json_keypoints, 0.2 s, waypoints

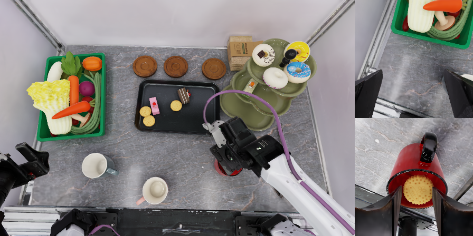R 216 -182 88, 12 10 -99, 63 -78 0, 46. L 195 420 222, 73 28 -62, 35 -94 0, 92. Camera 150 2 766, 31 0 -95, 2 -100 0
{"right": {"points": [201.2, -194.1, 206.1, 195.0, -156.2, 87.7, 236.6, -207.6, 87.5]}, "left": {"points": [106.8, 386.3, 296.6, 214.6, 367.4, 222.0, 174.9, 472.3, 222.4]}}

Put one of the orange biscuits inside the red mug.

{"right": {"points": [200.8, -195.3, 193.8, 196.6, -162.5, 75.3, 230.7, -205.1, 74.9]}, "left": {"points": [107.1, 385.1, 296.6, 215.1, 367.6, 221.9, 174.7, 472.2, 223.2]}}
